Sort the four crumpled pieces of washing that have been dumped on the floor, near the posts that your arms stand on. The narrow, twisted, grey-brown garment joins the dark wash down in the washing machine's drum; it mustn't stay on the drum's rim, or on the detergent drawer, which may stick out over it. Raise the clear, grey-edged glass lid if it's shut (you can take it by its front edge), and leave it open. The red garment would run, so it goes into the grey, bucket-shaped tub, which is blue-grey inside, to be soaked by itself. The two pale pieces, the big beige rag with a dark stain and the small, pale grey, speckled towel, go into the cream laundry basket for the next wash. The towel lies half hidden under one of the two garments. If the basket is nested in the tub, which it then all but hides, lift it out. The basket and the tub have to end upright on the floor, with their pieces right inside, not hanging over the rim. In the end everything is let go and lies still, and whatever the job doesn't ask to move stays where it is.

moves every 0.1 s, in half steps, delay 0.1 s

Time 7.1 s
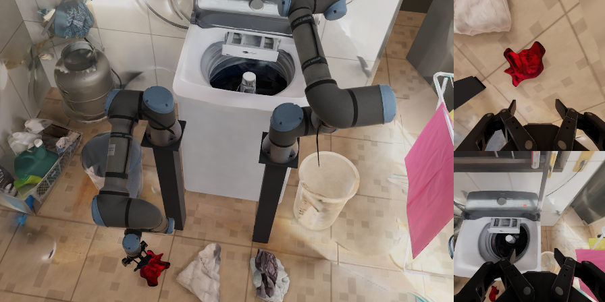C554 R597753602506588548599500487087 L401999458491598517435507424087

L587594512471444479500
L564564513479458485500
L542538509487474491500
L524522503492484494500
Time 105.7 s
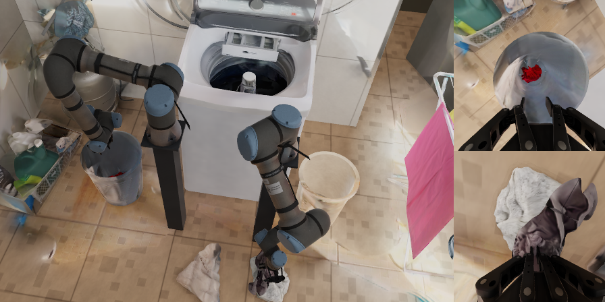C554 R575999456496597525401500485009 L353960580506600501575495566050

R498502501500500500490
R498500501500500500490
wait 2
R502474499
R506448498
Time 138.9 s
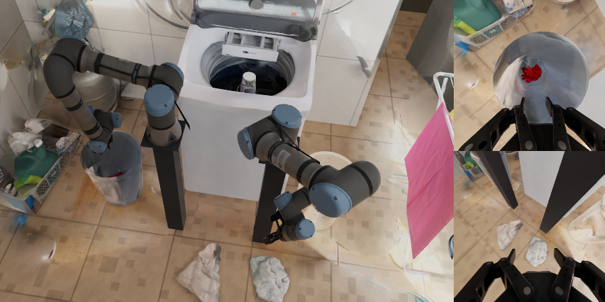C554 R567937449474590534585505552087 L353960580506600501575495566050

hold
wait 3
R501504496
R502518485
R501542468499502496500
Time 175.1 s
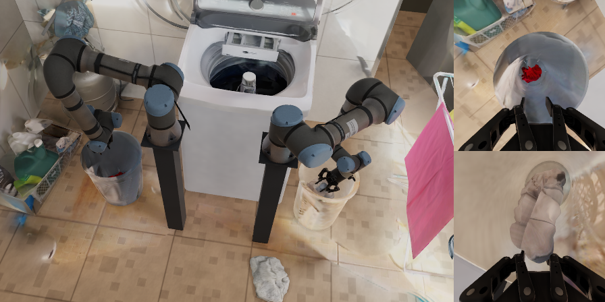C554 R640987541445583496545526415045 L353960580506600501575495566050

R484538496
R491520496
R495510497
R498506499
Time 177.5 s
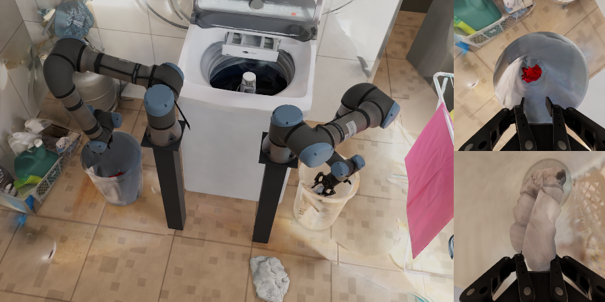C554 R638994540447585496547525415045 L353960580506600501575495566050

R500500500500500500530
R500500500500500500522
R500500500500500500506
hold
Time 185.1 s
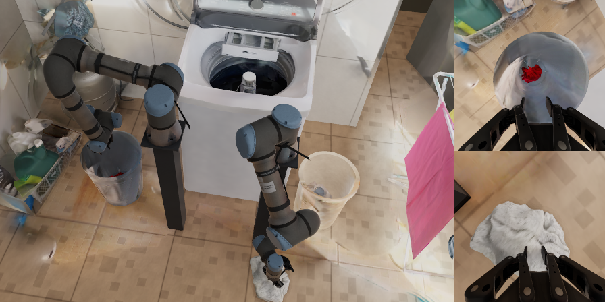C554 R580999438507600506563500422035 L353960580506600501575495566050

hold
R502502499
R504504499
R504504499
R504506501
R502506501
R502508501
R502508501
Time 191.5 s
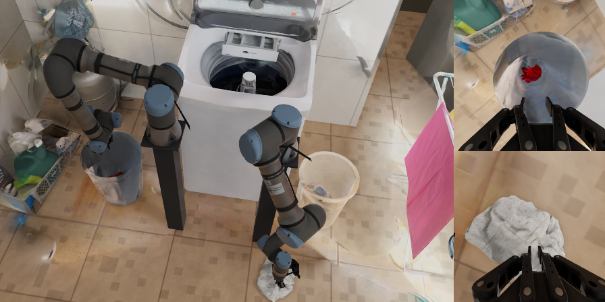C554 R587999439502600501527501404019 L353960580506600501575495566050

R509500502499518504516
R506500500499516502516
R504500501499512502516
R502500499499508502516
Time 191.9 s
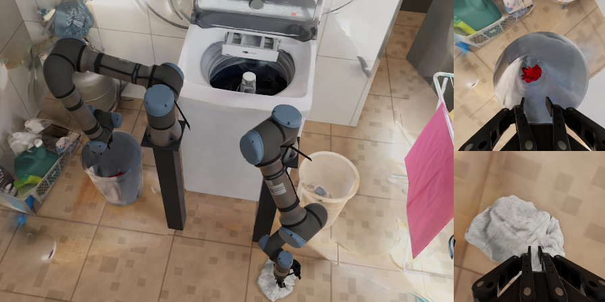C554 R588999439500600501520501402019 L353960580506600501575495566050

R502500499500504500516
R500500500500502500516
R500500500500502500516
R500502500500502500516
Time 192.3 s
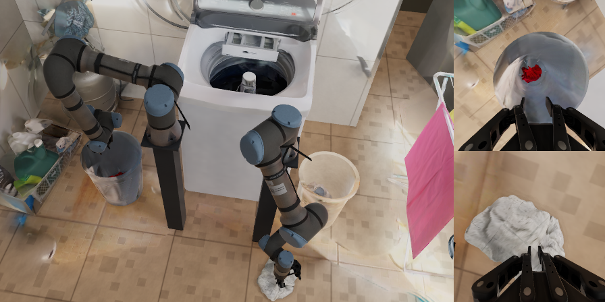C554 R588999439500600500518500402019 L353960580506600501575495566050

R500504500500502500516
R500506500500500500516
R500508500500500500516
R500500500500500500516
R500500500500500500516
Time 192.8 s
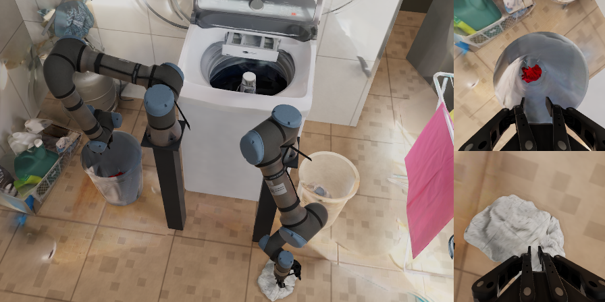C554 R588999439500600500517500401019 L353960580506600501575495566050

R500496500500500500516
R500494500500500500516
R500494500500500500516
R498494501500500500516
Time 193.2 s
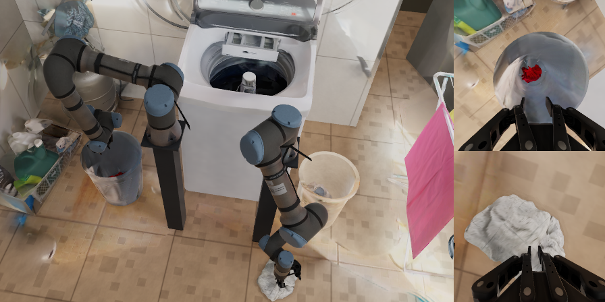C554 R588999439500600500517500401019 L353960580506600501575495566050

R498494501500500500515
R498492501500500500513
R500494500
R502494499
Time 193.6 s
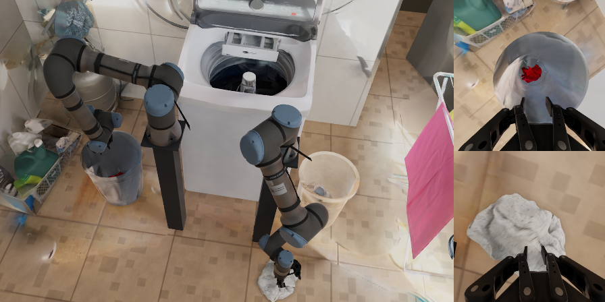C554 R588999439500600500517500401035 L353960580506600501575495566050

hold
hold
hold
hold
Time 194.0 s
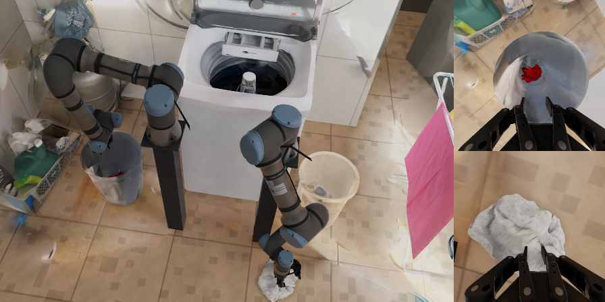C554 R587999440500600500517500401035 L353960580506600501575495566050

hold
hold
hold
hold
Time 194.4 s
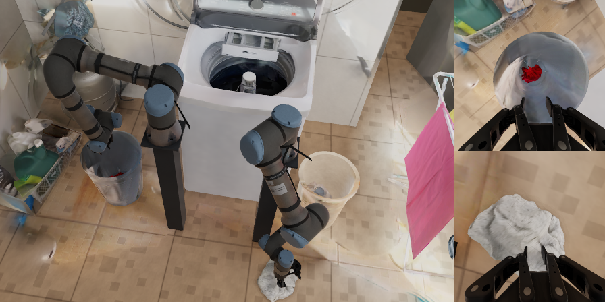C554 R588999439500600500517500401035 L353960580506600501575495566050

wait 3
R505500496500512500500
R508500493500524500500
R510500493500530500500
R514500492500534500500
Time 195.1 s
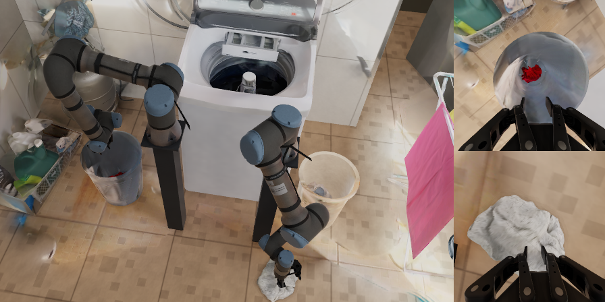C554 R588999439500600500513500401035 L353960580506600501575495566050

R514498492500536500500
R514498492500534500500
R512498492500532500500
R510498493500530500500
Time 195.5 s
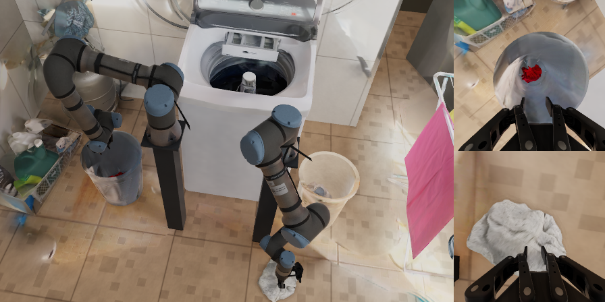C554 R590999438500600500499500400035 L353960580506600501575495566050

R510500493500528500500
R508500493500526500500
R508500493500522500500
R509500495500520500500
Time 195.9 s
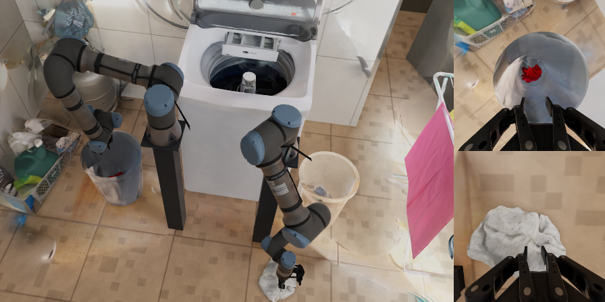C554 R591999437500600500487500401035 L353960580506600501575495566050

R507500496500520500500
R505500496500516500500
R505500496500516500500
R505500496500516500500
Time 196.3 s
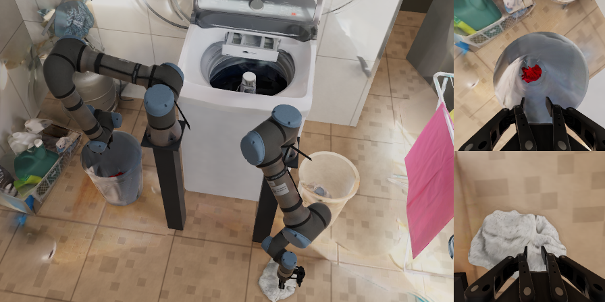C554 R592999437500600500479500402035 L353960580506600501575495566050

R507500496500516500500
R507500496500516500500
R507498496500518500500
R507498496500518500500
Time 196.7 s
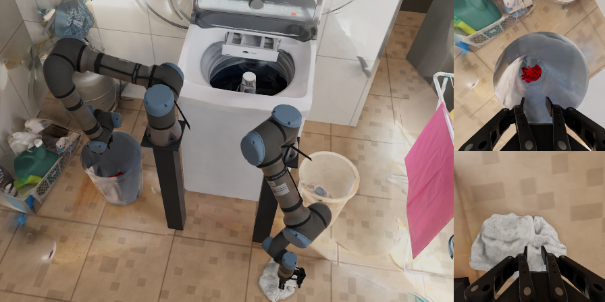C554 R592999436501600500472500404035 L353960580506600501575495566050

R507498496500518500500
R505500496501514502500
R504500499502510501500
hold
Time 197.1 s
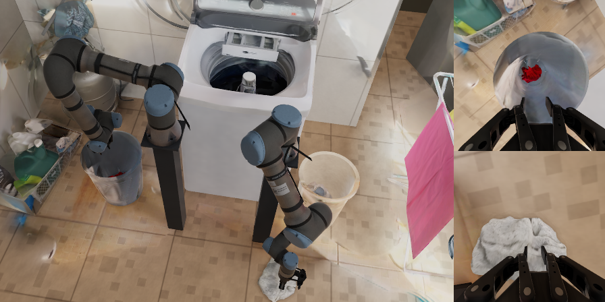C554 R593999436501600500466500406035 L353960580506600501575495566050

hold
hold
hold
hold
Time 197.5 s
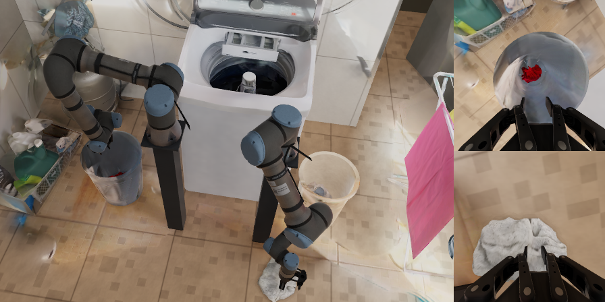C554 R594999436500600500464500407035 L353960580506600501575495566050

hold
R498502501
R498504501
R499506498
R498508501
R497510503
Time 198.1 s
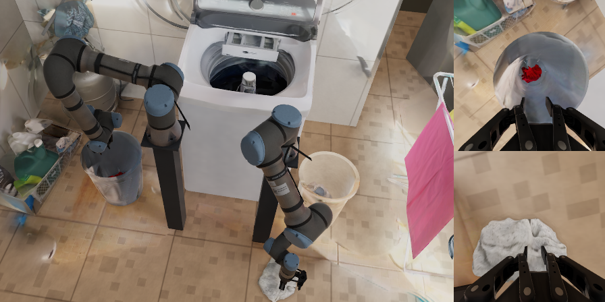C554 R594999435500600501464501407035 L353960580506600501575495566050

R497510503
R497510503
R497510503
R497510503
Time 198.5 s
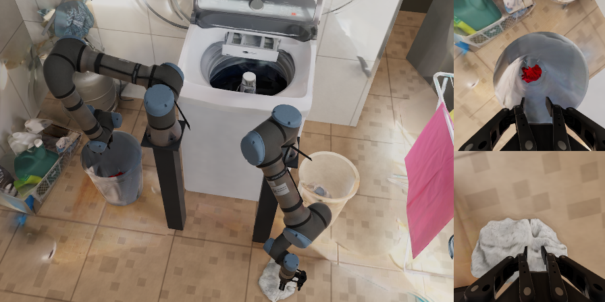C554 R594999435500600501464501407035 L353960580506600501575495566050

R497510503
R497510503
R497510503
R497510503
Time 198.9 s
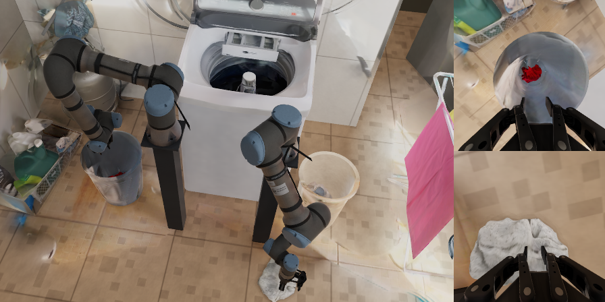C554 R594999435500600501464501407035 L353960580506600501575495566050

R497510503
R497510503
R497508503
R497508503
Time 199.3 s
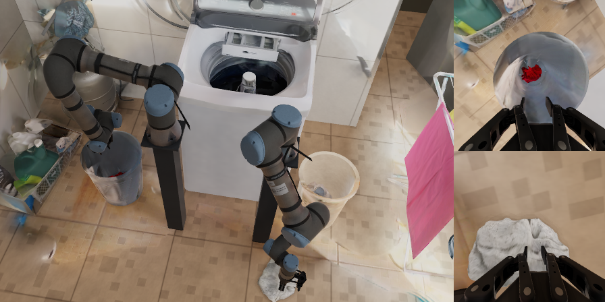C554 R594999435500600501464501407035 L353960580506600501575495566050

R497508503
R497510503
R499510502
R499510502
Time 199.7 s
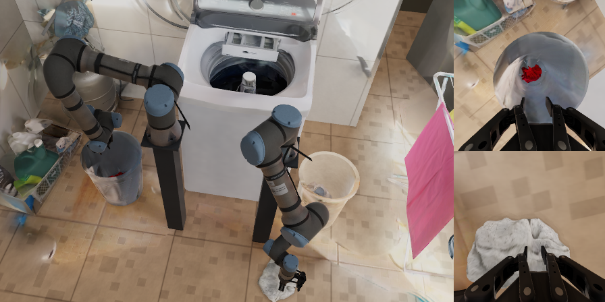C554 R594999435500600501464501407035 L353960580506600501575495566050

R499510502
R500500500
R500500500
R500496500
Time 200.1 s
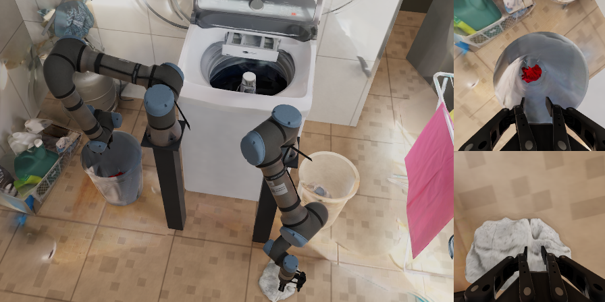C554 R594999435500600501464501407035 L353960580506600501575495566050

hold
hold
hold
hold
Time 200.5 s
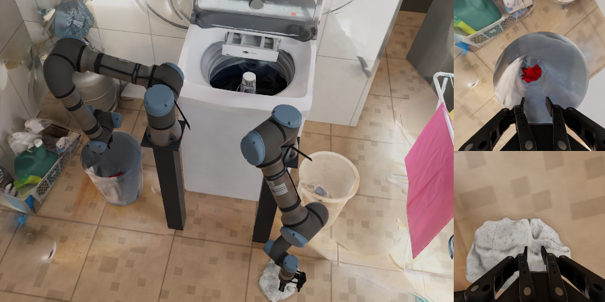C554 R594999435500600501464501407035 L353960580506600501575495566050

hold
hold
R498502501
R498502501
R500502500
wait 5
R499502502500500500493
R499504502500500500493
R499502502500500500493
hold
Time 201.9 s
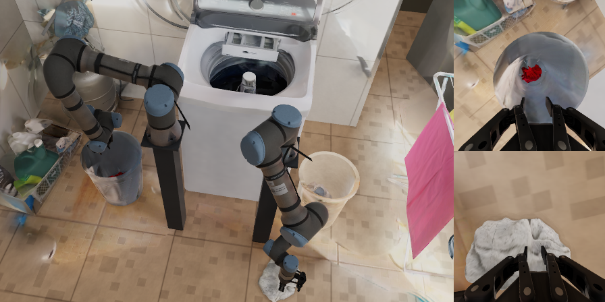C554 R594999435500600500464501407032 L353960580506600501575495566050

hold
hold
hold
hold
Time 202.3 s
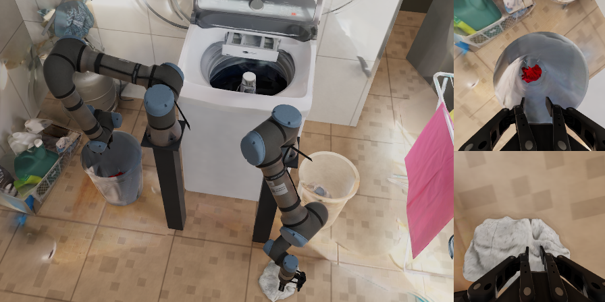C554 R594999435500600500464501407028 L353960580506600501575495566050

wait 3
R500504500500500500492
R500504500500500500492
R500504500500500500492
hold
hold
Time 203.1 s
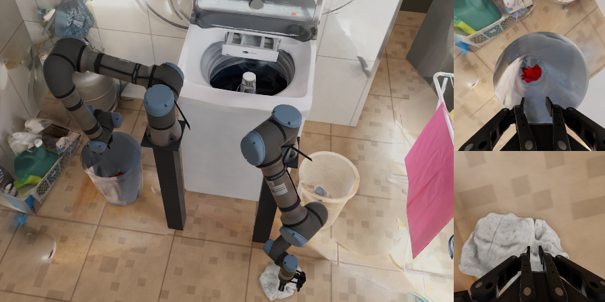C554 R594999435500600500464501407022 L353960580506600501575495566050

hold
hold
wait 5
R501502498500500500493
R502502499500500500493
